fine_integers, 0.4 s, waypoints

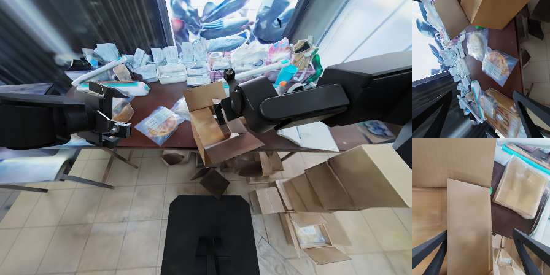R 518 -71 234, 49 3 -87, 33 -93 16, 100. L 443 258 300, 67 -23 -70, -66 24 -71, 99. Base. Camera 219 23 565, 50 1 -87, 1 -100 0
51826,-7127,23362,29162,5709,7774,9956,44296,25813,29953,-14692,20788,-8573,9920,0,0,0

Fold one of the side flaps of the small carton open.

51956,-7340,23622,28247,6111,7735,10000,44292,25811,29932,-14694,20817,-8550,9920,-1,-2,5
